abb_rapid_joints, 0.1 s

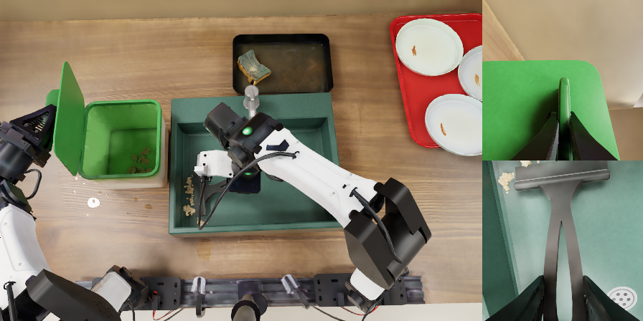R joints 44 105 81 -62 -7 -43, 237 14 110, -5 14 -99, 100 -4 -5, 31. L joints 46 75 45 6 72 -56, 329 360 285, 88 -46 -11, 2 -20 98, 9. Camera 30 4 900, 31 1 -95, -2 -100 -1
T_ROB_R: MoveAbsJ [44.0,105.3,80.6,-61.6,-7.3,-42.7], vmax, fine, tool0;
T_ROB_R: g_MoveTo 31.2;
T_ROB_L: MoveAbsJ [46.1,74.8,45.0,5.7,72.3,-55.6], vmax, fine, tool0;
T_ROB_L: g_MoveTo 9.0;

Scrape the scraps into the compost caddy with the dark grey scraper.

T_ROB_R: MoveAbsJ [46.3,108.0,86.6,-63.2,-6.7,-39.4], vmax, fine, tool0;
T_ROB_R: g_MoveTo 0.0;
T_ROB_L: g_MoveTo 0.0;
